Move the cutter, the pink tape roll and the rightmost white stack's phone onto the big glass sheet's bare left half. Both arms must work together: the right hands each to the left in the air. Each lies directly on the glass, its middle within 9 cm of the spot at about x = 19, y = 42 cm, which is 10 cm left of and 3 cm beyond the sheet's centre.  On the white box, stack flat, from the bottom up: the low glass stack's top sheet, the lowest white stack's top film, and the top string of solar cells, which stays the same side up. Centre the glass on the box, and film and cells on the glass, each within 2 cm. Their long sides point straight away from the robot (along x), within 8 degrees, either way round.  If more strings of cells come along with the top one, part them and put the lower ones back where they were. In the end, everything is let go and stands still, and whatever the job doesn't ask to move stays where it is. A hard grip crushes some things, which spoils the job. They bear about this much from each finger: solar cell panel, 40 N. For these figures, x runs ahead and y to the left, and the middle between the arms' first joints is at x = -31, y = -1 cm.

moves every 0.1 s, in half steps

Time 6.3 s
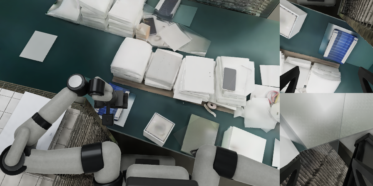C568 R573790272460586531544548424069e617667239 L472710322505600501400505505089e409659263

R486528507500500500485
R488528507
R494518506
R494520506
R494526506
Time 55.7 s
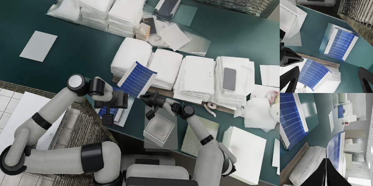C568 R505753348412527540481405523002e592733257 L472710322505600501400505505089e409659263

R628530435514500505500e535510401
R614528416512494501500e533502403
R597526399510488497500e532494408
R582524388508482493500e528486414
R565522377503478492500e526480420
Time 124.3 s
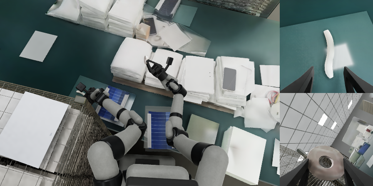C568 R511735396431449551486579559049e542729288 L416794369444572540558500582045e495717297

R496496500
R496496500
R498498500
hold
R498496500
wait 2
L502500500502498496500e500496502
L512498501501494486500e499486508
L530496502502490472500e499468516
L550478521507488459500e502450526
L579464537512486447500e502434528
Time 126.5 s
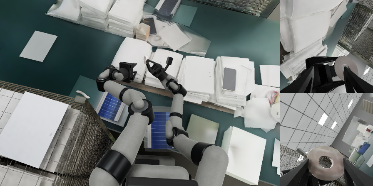C568 R510735396430449551486579559049e542729288 L499738387562549561500422563045e502674302

L552422504515510481500e507472491
L522466502506504494500e504486496
L508488501
L504496500
L504496502
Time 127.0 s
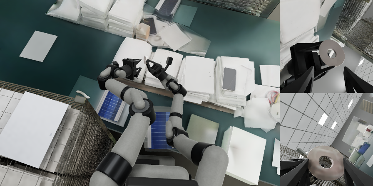C568 R510735396430449551486579559049e542729288 L503731388566544561497420560045e503671302

L502494502
L504496502
L502494502
L500496502
hold
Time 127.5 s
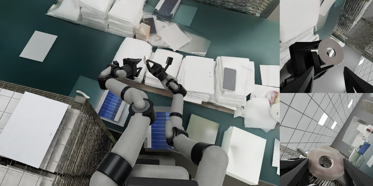C568 R510735396430449551486579559049e542729288 L504731388566543561497420560045e503671301

hold
hold
hold
L505502508500500500522
L509506515500500500522
L507508520500498500512
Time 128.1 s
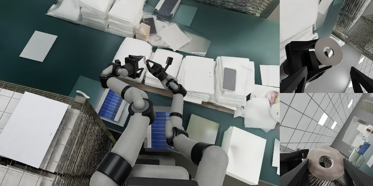C568 R510735396430449551486579559049e542729288 L507730390568542560498420559065e502671302

L499510514
L499512510
L503514508
L503516508e486498503
L503514508e486498505
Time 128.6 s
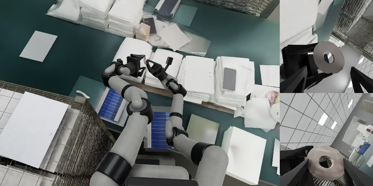C568 R510735396430449551486579559049e542729288 L509733392568543560497420560065e501671302

L499508510
L499500512
L499502510
L499506510
L499508508
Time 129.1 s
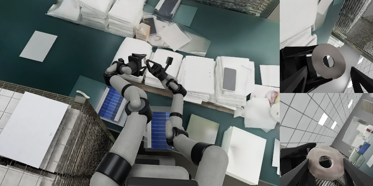C568 R510735396430449551486579559049e542729288 L511733394568542560497420560065e499671303

L499508508
L499510508
L499510508
L496510506
L496512506
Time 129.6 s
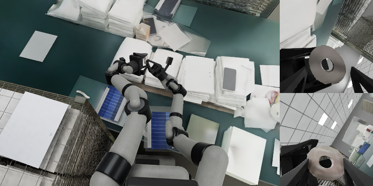C568 R510735396430449551486579559049e542729288 L512734395568542561496420559065e499672303

L496512506
L496510506
L494508504
L492508503
L492508503500500502460
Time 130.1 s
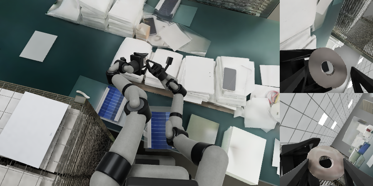C568 R510735396430449551486579559049e542729288 L513734396568542561496420560065e499672303

L492506503500500502460
L492504503500498500460
L492504503500498500460
L492504503500498500460
L494504502500498500460
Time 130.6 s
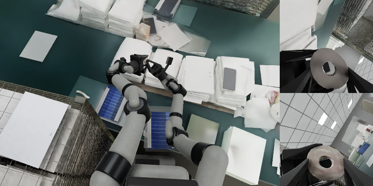C568 R510735396430450551486579559049e542729288 L513735396568542560497420560049e498672303

L494502502
L494502502
L494502502
L494502502
L494502502
L496500502
L496500502
L496500502
L496500502
L496500502
L496500502
L496500502
L496500502
R500500500500500500522 L496500502
R500500500500500500522 L496500502
R500500500500500500520 L496500502
L506498496
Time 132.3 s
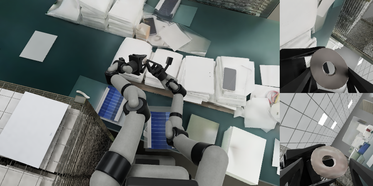C568 R510735396430449551486579559070e542729288 L511735396566542561496420560049e498673304

L508498495
L506498498
L504498498
R502504498 L502496500
R506506496 L498496502
R508506493 L494496502
R508506493 L494492504
R508510493 L492492507
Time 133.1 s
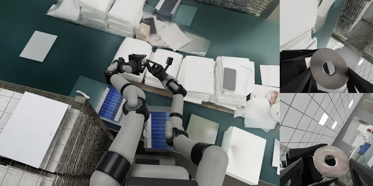C568 R511734396430449550485579560070e542729288 L511735396567543561497420560049e497673304

R510510493 L495490508
R510510493 L494490506
R510508493 L492490507
R510510493 L490490507
R510508495 L493490509
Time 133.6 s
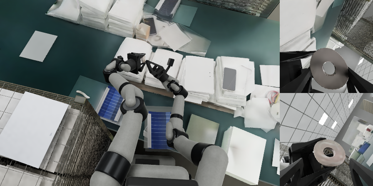C568 R512736394430449550486579560070e543731287 L509734398567543560497420560049e495673304

R510508495 L493492509
R510508493 L492492507
R508506495 L494494504
R506506498 L498494502
R504504498 L500496502
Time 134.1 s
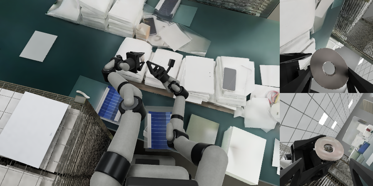C568 R513737394430449550486579560070e543731286 L508733399567543561497420560049e494673305

R504502500
hold
hold
hold
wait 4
L494512498498498504490e502502500
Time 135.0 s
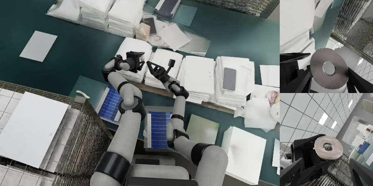C568 R514737394430449550486579560070e543731286 L508733399567543561497420560049e494673305

L474542496491494513490e500508500
L445588488482488525490e500516502
L412632472475482540490e498526504
L380664452467478550490e500536504
L357668438466478559490e500540504
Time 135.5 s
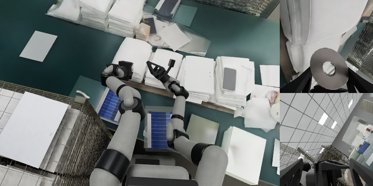C568 R514737394430449550486579560070e543731286 L487758394540571558510433574049e493677305

L340660421467480567490e500544502
L325644406467484571490e500544500
L320618398469488572490e500546500
L320588398471494574490e502546498
L335560403475502572490e502544496
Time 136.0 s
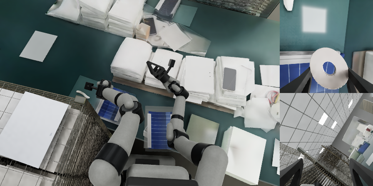C568 R514737394430449550486579560070e543731286 L442787371479590538532470590049e493687305

L356536416479506566490e502540496
L381516430482510557490e504536494
L406502450485512547490e504530494
L435498466488512535490e502522496
L465500480491508521490e502514498
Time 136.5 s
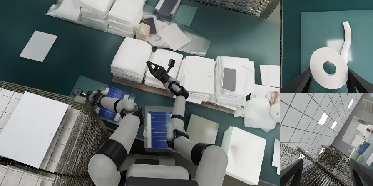C568 R514737394430449550486579560070e543731286 L417790358445578530545498589049e493694304

L487500491497504508490e502508498
L496500496
hold
hold
hold
L498512498
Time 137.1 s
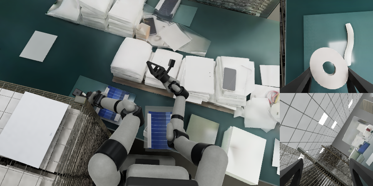C568 R514737394430449550486579560070e543731286 L415790357444577530546499589049e493695304

L498524498
L502536496
L500536496
L496530494
L496530494
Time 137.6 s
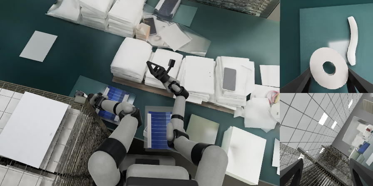C568 R514737394430449550486579560070e543731286 L416797357444577530547499588049e490699304

L498530496
L498526498
L496522496
L498518498
L498514496
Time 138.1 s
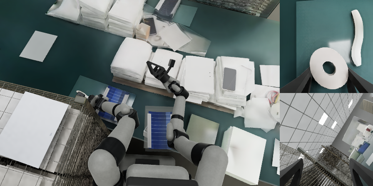C568 R514737394430449550486579560070e543731286 L416802357444577530547499588049e488703303

L500512498
L498506498498500500515
L498502498498500500515
L498502498498500500513
hold
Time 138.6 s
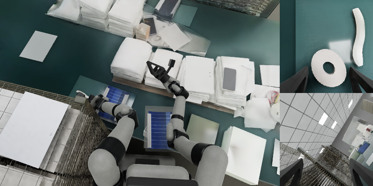C568 R514737394430449550486579560070e543731286 L416803357444577530547500588062e487703303

hold
L502504498
hold
L502488500
L502476498
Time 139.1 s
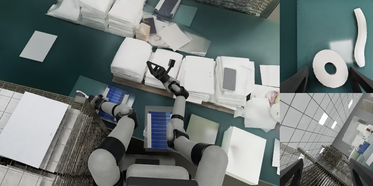C568 R514737394430449550486579560070e543731286 L415802356443577529547501589062e487703303

L504468498
L513466507
L514468505
L510468501
L506478502
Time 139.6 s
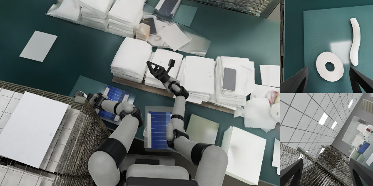C568 R514737394430449550486579560070e543731286 L415794356443577529546501589062e492698304

L506490504
L508500499
L506502498
L506502498
hold
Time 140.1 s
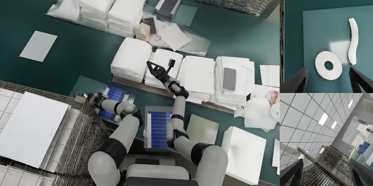C568 R514737394430449550486579560070e543731286 L416794356443577529547501588062e492698304

hold
hold
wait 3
R518508505499504492500e504504498
R574526521492516469500e522506496
R657548539484532439500e548508495
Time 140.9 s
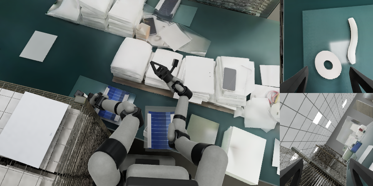C568 R518739395429455554493581558070e544732286 L416794356444577529547501588062e492697304

R744550543478550415500e572506493
R801526531475562404500e582502492
R827484505475568406500e582494492
R813446478478568415500e576488495
R760426462483560431500e564488493
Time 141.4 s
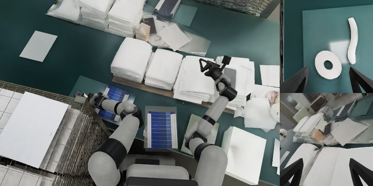C568 R598741397466523591580558515070e564732283 L416794356444577529547501588062e492697304

R660442467491540457500e540490495
R561474486497516482500e514496499
R506500500
R498508500
R498506500
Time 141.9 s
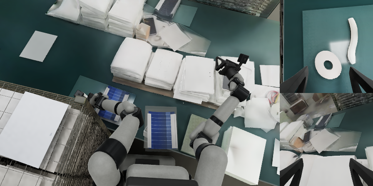C568 R612733394481528594588546505070e569731283 L416794356444577529547501588062e492697304

R498508500
R498506500
R498506500
R498504500
R500504500
hold
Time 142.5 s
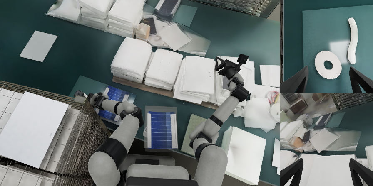C568 R612734394481528594588547504070e568731283 L416794356444577529547501588062e492697304

hold
R526534474485508485500e513512481
R580596410454522449500e539540433
R618632351432530423500e560556389
R604602360445526432500e553544398
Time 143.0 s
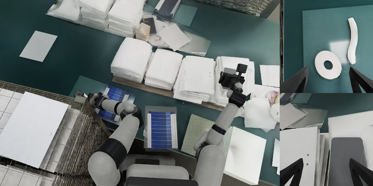C568 R627753376510558581597511480070e575738271 L416794356444577529547501588062e492697304

R543546431474510468500e526520448
R503502490495498492500
R499484508
R502484506
R500488504
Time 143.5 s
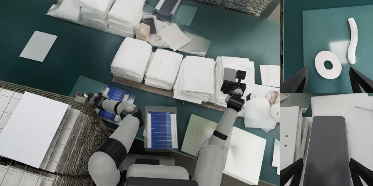C568 R630758370517563575597501478070e577740265 L416794356444577529547501588062e492697304

R502488504
R502490504
R500494502
hold
hold
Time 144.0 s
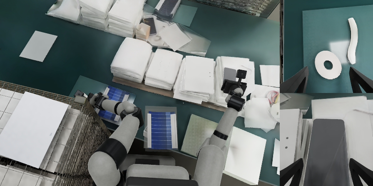C568 R630756371517563576598501478070e578740265 L416794356444577529547501588062e492697304

hold
hold
R500506500500502500521
R502510502500506500521
R504520504500506500512
R504522506
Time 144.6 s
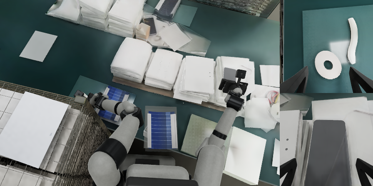C568 R630757372517562577597501477089e577740266 L416794356444577529547501588062e492697304

R506524504498506500500
R506514502
R504510506
R505510508
R504514506
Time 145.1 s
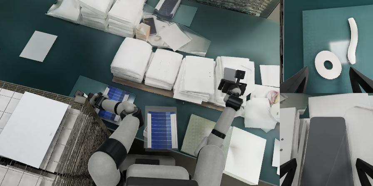C568 R631761373519562576597501475089e576740267 L416794356444577529547501588062e492697304

R504510504
R502510506
R502510506
R502508504
R502508504
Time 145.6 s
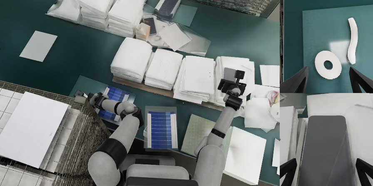C568 R631763374519562576597501475089e575740268 L416794356444577529547501588062e492697304

R502506504
R500506504
R500504502
R500504502500500498460
R500504500500500498460
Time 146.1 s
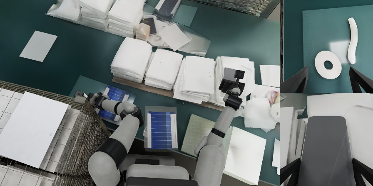C568 R631763374519562576597501475076e575739268 L416794356444577529547501588062e492697304

R500506500498502500460
R500504500500502500460
R500504500500500500460
R500492498
R500476498
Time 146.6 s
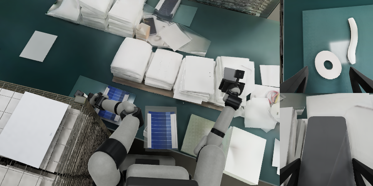C568 R631763374520562576597501474076e575739268 L416794356444577529547501588062e492697304

R502474498
R502480500
R502484504
R500484506
R500484504
R500484504
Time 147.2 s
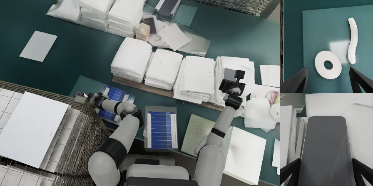C568 R631762373520563575596501474076e575739268 L416794356444577529547501588062e492697304

R500484506
R502488504
R502492502
R500496502
hold
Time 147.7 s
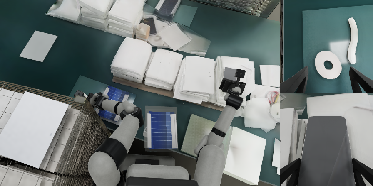C568 R631761374519563575597501474076e576739268 L416794356444577529547501588062e492697304

hold
R493494513502498498490e500496506
R471478546506488498490e499488520
R436454591512472493490e499474540
R395426632519458489490e496460560
R355398657523446484490e493446575
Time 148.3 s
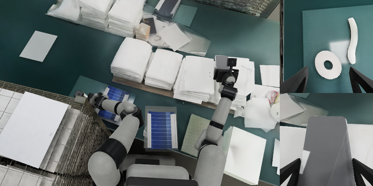C568 R616751393506555583600495496076e576733277 L416794356444577529547501588062e492697304

R313378666523434478490e488430585
R280360654524424470490e484414587
R251352630525416462490e480402586
R234362593521412452490e476392580
R235384551516410441490e469382570
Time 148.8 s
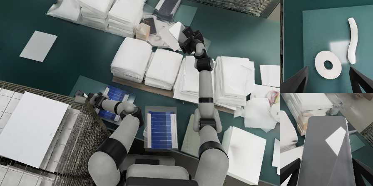C568 R563723423464546581576465554076e572713295 L416794356444577529547501588062e492697304

R256410511511412433490e464378559
R294442480507418425490e461378545
R341470459502424420490e458382533
R396494449500436418490e457390519
R448506452496448420490e461402509
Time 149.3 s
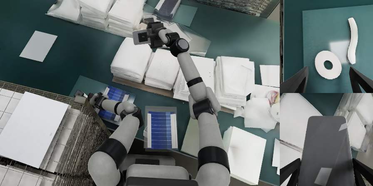C568 R513713416458578547478441578076e562683305 L416794356444577529547501588062e492697304

R489504459497458426490e462414503
R514498469498472438490e470432498
R522498476497482452490e478452496
R519496489498490472490e484470497
R508498497499498490490e490488499
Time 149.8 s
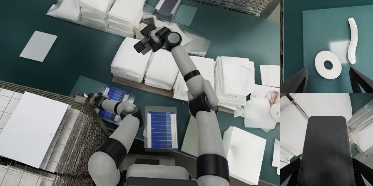C568 R516713409486591539442460571076e557669305 L416794356444577529547501588062e492697304

hold
R496506500
R498504500
R498504500
hold
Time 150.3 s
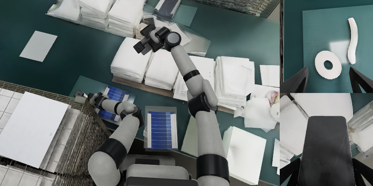C568 R516713409486591539441461571076e556668305 L416794356444577529547501588062e492698304

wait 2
L496496506502500500500e500500500
L487490519508504503500e498504500
L476482536517510507500e498510500
L466466559523516514500e498516498
L463456571527522518500e496524498
L468448582533530520500e496528496
